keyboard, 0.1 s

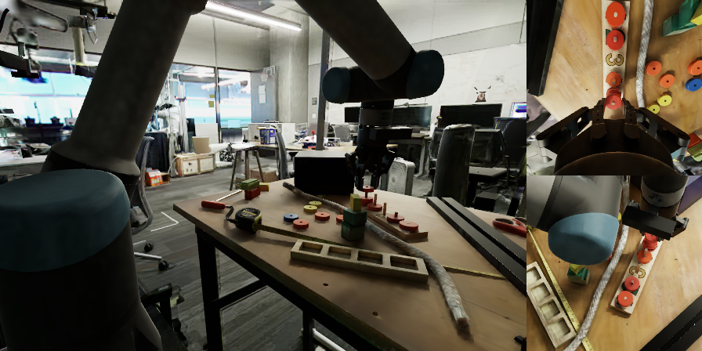R 274 175 697, -2 99 11, -98 0 -20, 33. Camera 250, 0 21 98, 100 2 0

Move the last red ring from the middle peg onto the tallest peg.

> f2 x32
